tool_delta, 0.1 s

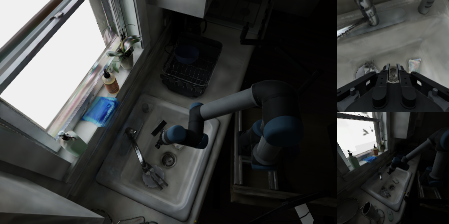R -65 1149 409, -30 93 23, 64 2 77, 16. Camera 1249, -2 89 45, 100 2 0

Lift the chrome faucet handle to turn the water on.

R561432462499516497490
